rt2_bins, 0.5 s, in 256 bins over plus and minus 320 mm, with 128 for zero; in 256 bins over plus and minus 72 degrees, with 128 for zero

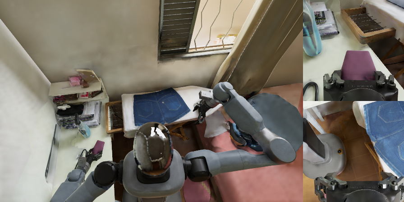R 328 -295 525, -3 32 -95, 98 -16 -8, 103. L 267 408 203, 77 -20 -61, -25 -97 0, 73. Camera -152 16 1485, 55 -4 -83, -7 -100 0

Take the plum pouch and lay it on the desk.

0 128 128 128 128 128 128 0 128 128 121 128 128 128 0
